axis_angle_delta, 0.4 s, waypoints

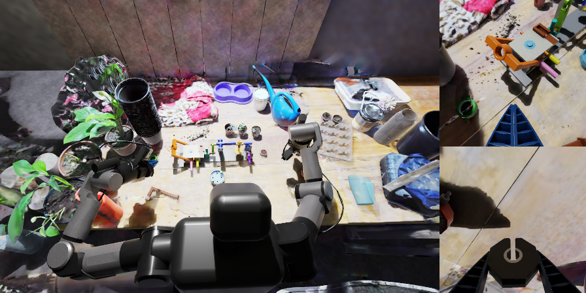R 511 -416 72, 16 -21 -96, 79 62 0, 52. L 409 310 172, 60 -47 -65, -62 -78 -1, 0. Camera -89 27 1154, 51 -2 -86, -3 -100 1

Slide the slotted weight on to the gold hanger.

right position: 4.2 -2.4 6.8; rotation: -0.74 -0.36 0.56 25.9; gripper: 1.2
left position: 0.0 0.0 0.0
